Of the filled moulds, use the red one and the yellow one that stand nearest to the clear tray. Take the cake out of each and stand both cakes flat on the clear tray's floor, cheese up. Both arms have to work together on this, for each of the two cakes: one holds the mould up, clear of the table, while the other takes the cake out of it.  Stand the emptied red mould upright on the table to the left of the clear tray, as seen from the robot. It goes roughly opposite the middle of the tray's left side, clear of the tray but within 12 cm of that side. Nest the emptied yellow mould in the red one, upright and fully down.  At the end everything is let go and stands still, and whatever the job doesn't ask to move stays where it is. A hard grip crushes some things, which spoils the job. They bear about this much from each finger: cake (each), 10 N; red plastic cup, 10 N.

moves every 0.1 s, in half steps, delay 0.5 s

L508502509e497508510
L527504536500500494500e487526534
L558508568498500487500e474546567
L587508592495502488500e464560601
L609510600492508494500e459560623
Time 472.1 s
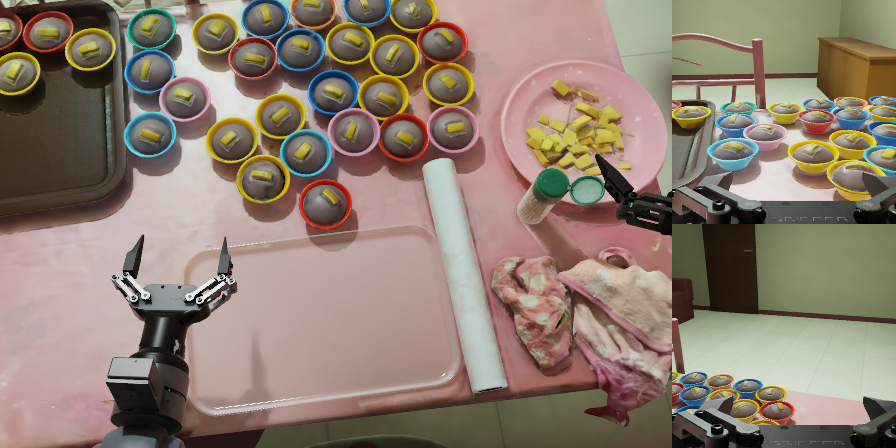C570 R577665335460532586591503542103e609677184 L450704324499532595600506499104e454683160

L617510597492510501500e454552634
L608512583489512509500e453538636
L593510566490512515500e459524625
L564506549493508518500e467512601
L539504528495506512500e480506564
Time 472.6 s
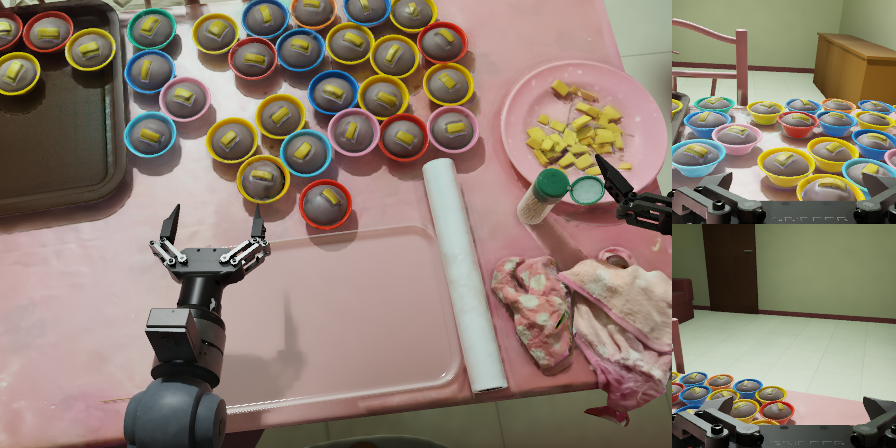C570 R577665335460532586591503542103e609677184 L463706338501536593600499499104e449691174

L514504512498502506500e491502526
L503502503
hold
hold
hold
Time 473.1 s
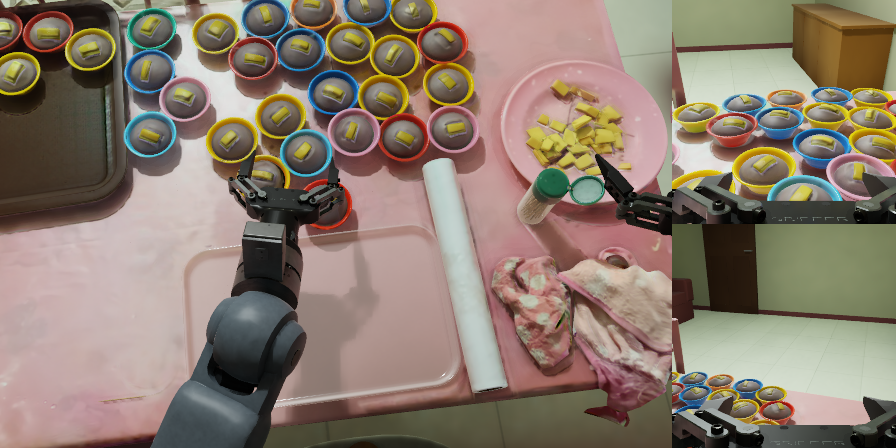C570 R577665335460532586591503542103e609677184 L485708355505543590599508491104e440699202

L507496501500504500500e489498507
L527484502503512500500e463492521
L548470502503524500500e430480543
L562464492502534501500e401466561
L561468481498538506500e382448571
L549484463492540509500e374428574
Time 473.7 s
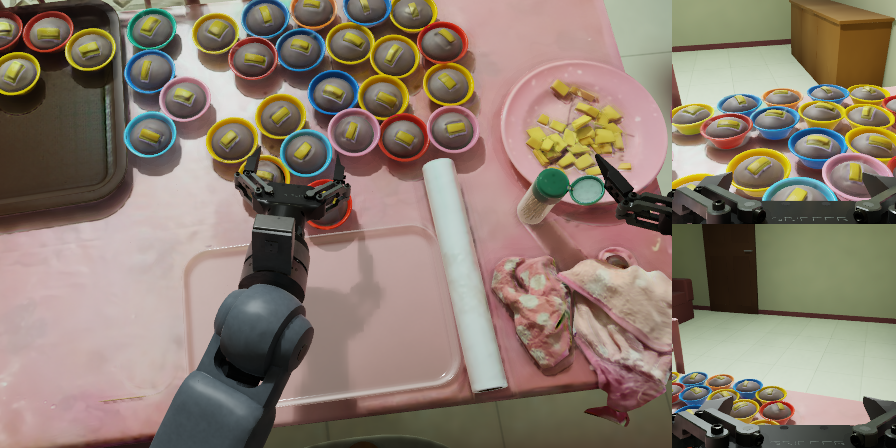C570 R577665335460532586591503542103e609677184 L487708356505544590599509490104e437699206

L526500451487538510500e372408567
L498520441481532513500e378394554
L471528439477524515500e393388540
L452530439476516513500e410390523
L442526445480508512500e430402509
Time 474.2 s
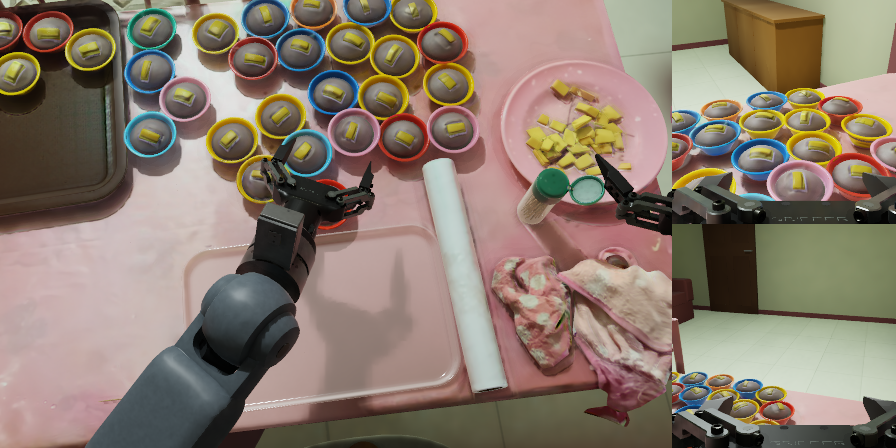C570 R577665335460532586591503542103e609677184 L502704351530547583592510461104e414687219

L448520456482504509500e450424500
L467510474488502505500e473454498
L488500492e490482499
hold
hold
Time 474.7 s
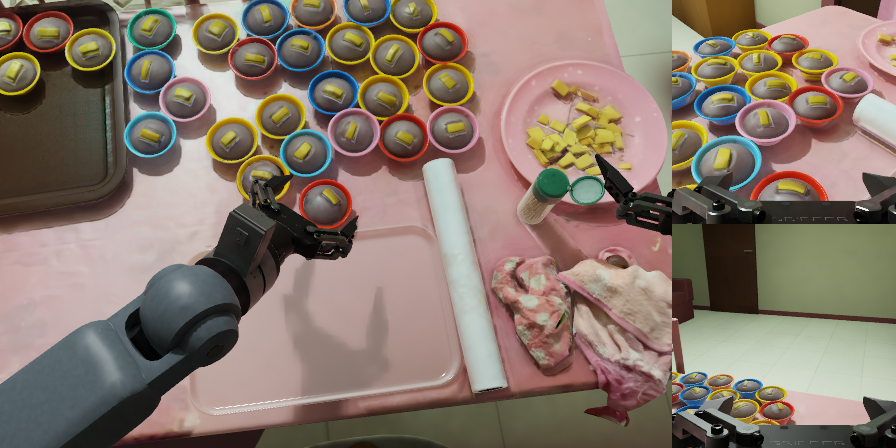C570 R577665335460532586591503542103e609677184 L496711337538565566582509444104e391665228

hold
hold
hold
hold
R500500500500500500495 L503506503500500500495
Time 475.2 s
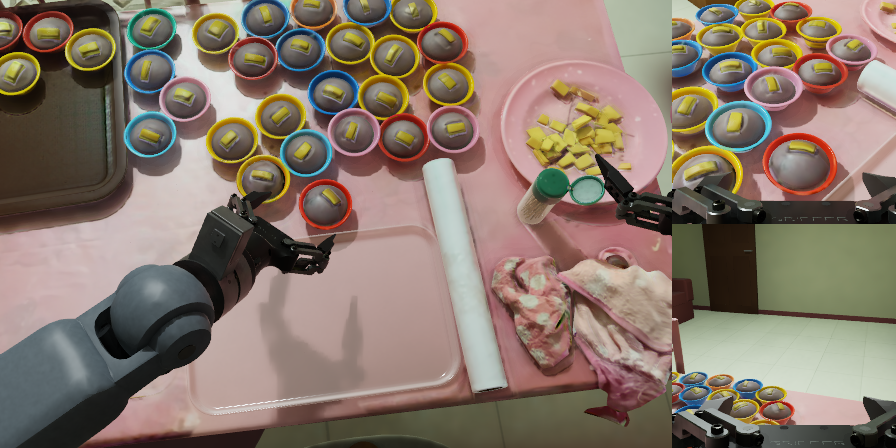C570 R577665335460532586591503542103e610676184 L490713333537570561581508442104e385656229

R500500500500500500495 L505510507500500500495
R487504497498494496495e541464495 L508514512501500498495
R475508492496486492495e562446498 L510516516503500500495e501490530
R461518488495478488495 L513522519500500500495e502488538
R456520487496476486495 L512522523500500500495
R454520487494476485495e566442522 L511522525500500500495
R452520486494476485495e573434528 L510522519502500501495
R453522484494474482495 L509518518502500501495e507494529
R452522483494474485495 L510516513500500500495e504488532
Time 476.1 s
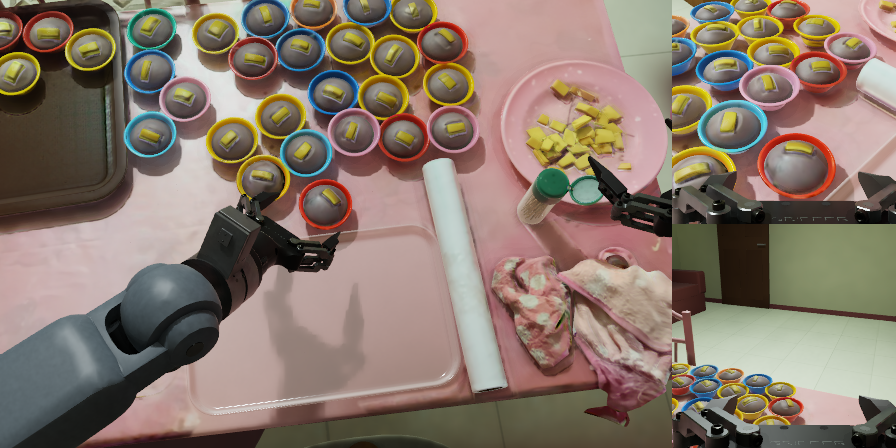C570 R574666334455534582588501548096e618670185 L492717334537570561581507442097e386656232

R452520486494474485495 L507512516500498500495
R452518486494474485495e556438555 L508512515
R454518487494474485495e558428562 L508512512
R455522485494474485495 L505510510e503490521
R455522485494474485495 L505504507502500501495e498482521
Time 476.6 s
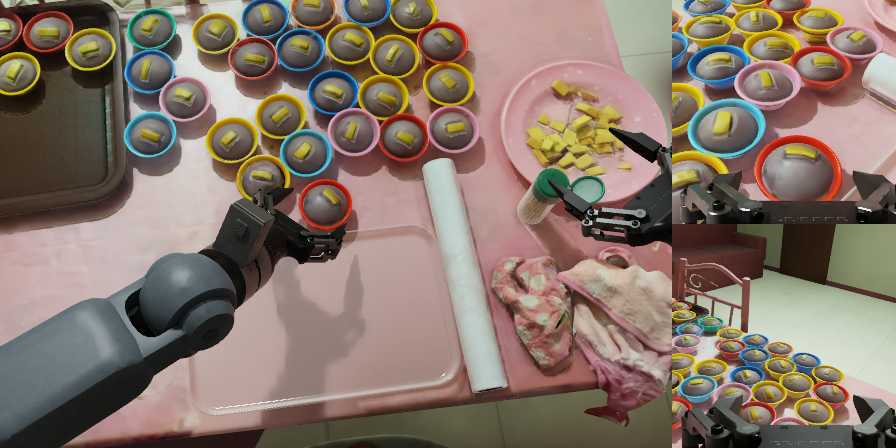C570 R562670330444545570575492566089e632657192 L495722338537570561581507441090e388657238

R454518487494474485495 L500500506502500501495
R452516486496474483495e534420584 L500500503500500500495
R455516485496476483495e530406588 L502502501500500500495
R455520485494476485495 L500500500500500500495
R455520485494474485495 L502500501500500500495e497484513
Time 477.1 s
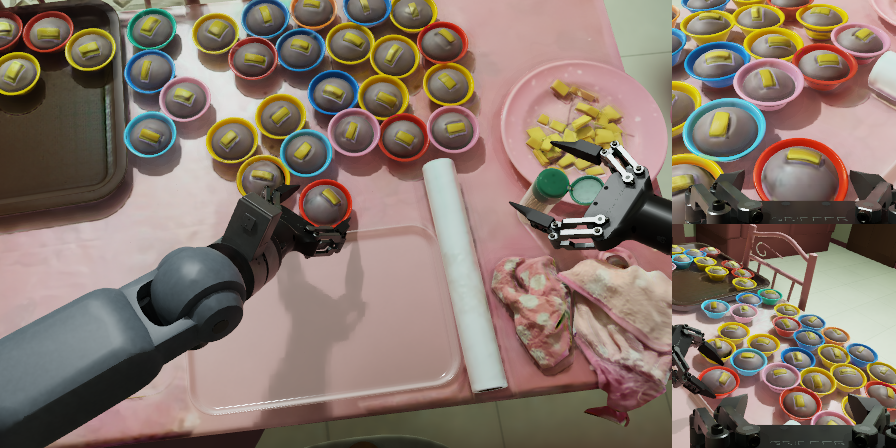C570 R550675326436556553556486582081e644643207 L497724341537570561581507442086e389656242

R458520488496474483495 L500500503500500500495e496482515
R458520488496474483495 L497500503502500501495
R459522486494474482495 L497500500500500500495
R459524486494476482495
R457520489496476483495
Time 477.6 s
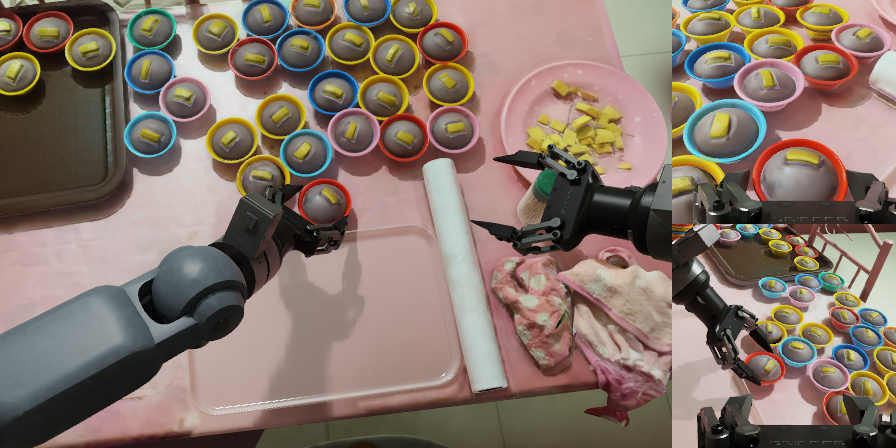C570 R538679322434566535534484593073e651621229 L497725341537570561581507442078e389655244

R454518487496474483495 Le497482513
R454518487496474483495 L500484497500500500508e492474512
R455518488496474486495 L498464496
R457516489496474486495 L498440487501504498500
R458516491496476486495 L495428478501510498500
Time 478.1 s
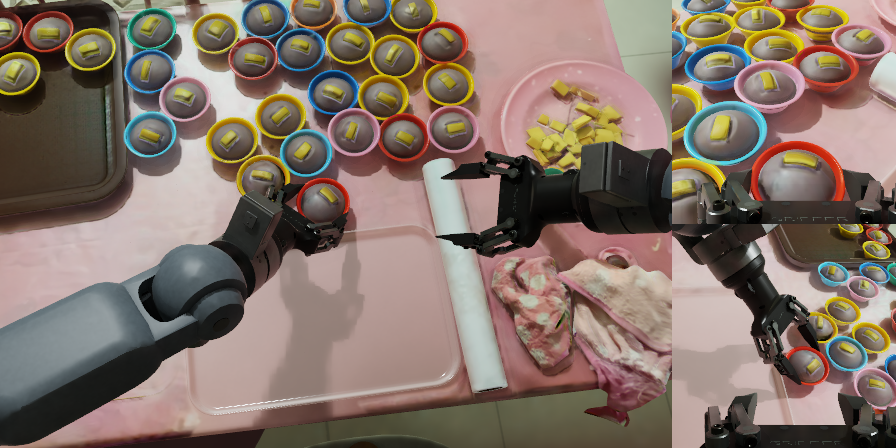C570 R526684318439578516507486599065e641590259 L497724342537570561581508442074e388652245

R470508495498486490500 L497448482501508498500
R473510495496486492500 L497472466503514500500
R467512490496482489500 L494488440501524498500e470446464
R468510494498484490500 L487490447500518500500e473448470
R470510495498484490500 L489488448500518500500
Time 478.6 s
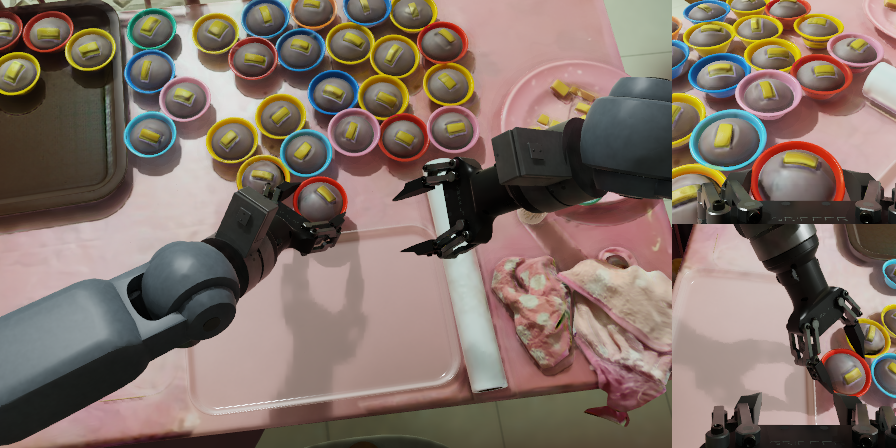C570 R516688315447585501485490598058e626579276 L495717339538571560580507440074e385647245

R467514493496482489500 L493488437501526498500
R468510494496484492500 L486494451501520498500
R464512493498484490500 L490492453501518498500
R461516490498482490500 L491490445500522500500
R464514490496484492500 L492492454500518500500
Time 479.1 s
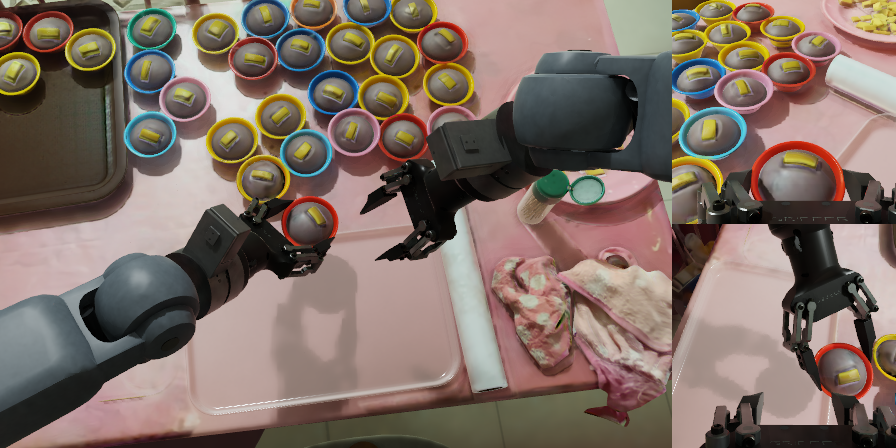C570 R508691313457589490469495595056e611574288 L494712326548571552569507428074e379636236

R471514494500492494500 L496490473501510498500
R468514494500494497500 L498494477501508498500
R472516490500494497500 L497494482501508498500
R478514495 L499494486501506498500
R485508496498498499500 L499494492
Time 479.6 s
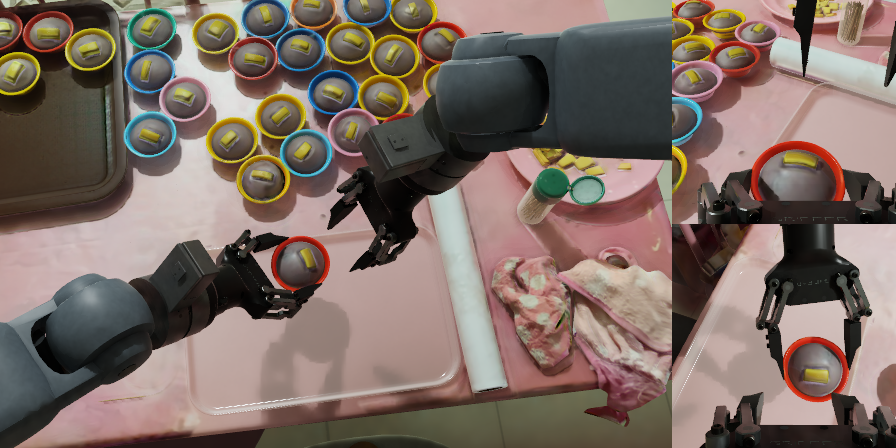C570 R500694310466592482455501589056e597573296 L491711313556571543555507417074e375629227

R487506497 L502496494
R487506497 L504496498
R487508497 L503496500
R488508495 L503498500
R487508494 L503498500
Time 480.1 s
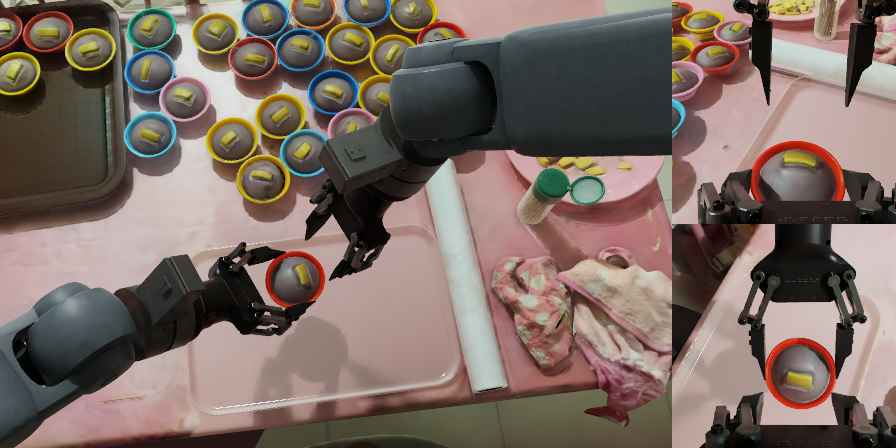C570 R494697308469593480451503587056e589574300 L489710308559570540550508414074e374627223

R490504497 L503498500
R496502499 L502496501
Re506508502
hold
hold
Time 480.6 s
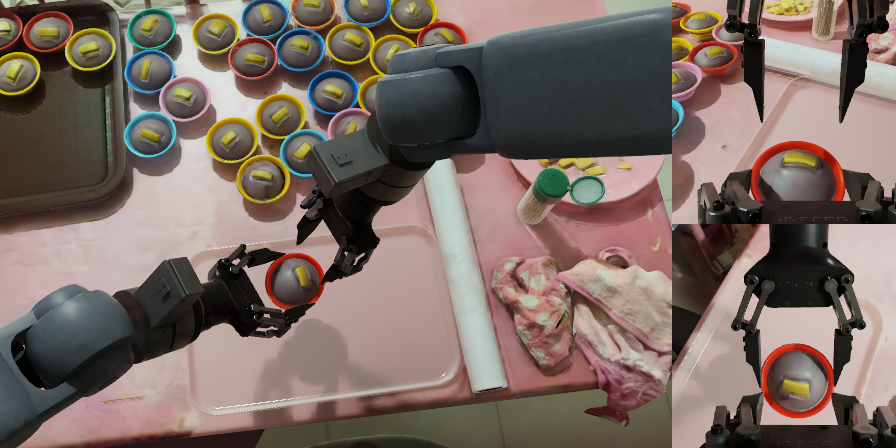C570 R491699308470593479451503587056e586576302 L490710307559570540549507413074e374626222

hold
hold
R494514498
R490530494
R485548490
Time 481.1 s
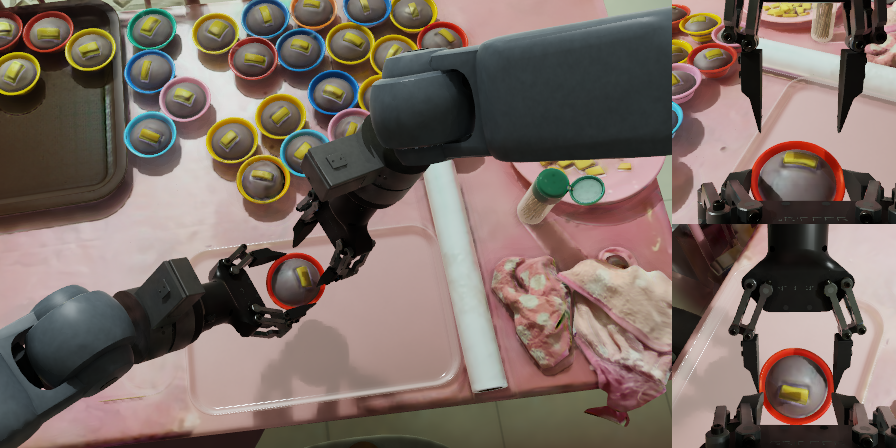C570 R490699307470593479451503587056e586577302 L490710307559570540549508413074e374626222

R483554489
R488546490
R491536492e496536515
R497518497e504526508
R497506497
L503496503
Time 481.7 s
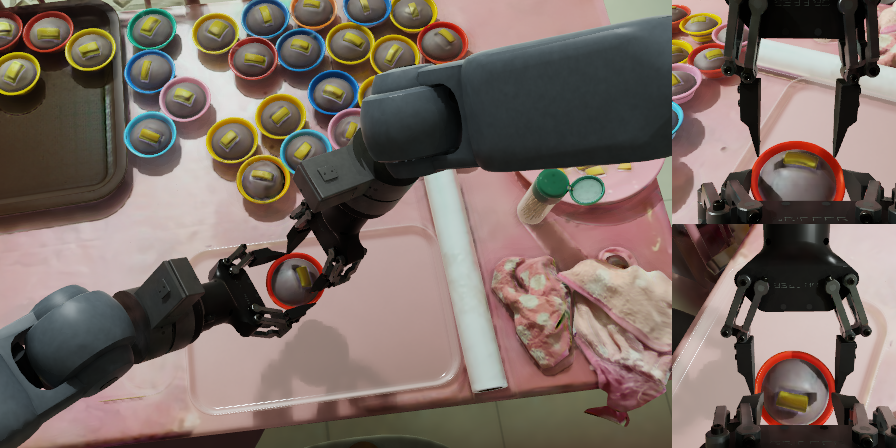C570 R488706306469593480451503587056e583581305 L490710307559570540549508413074e374626222

L503498503
R501502498500500500495
R501502498500500500495
R501502498500500500495
R501502498500500500495
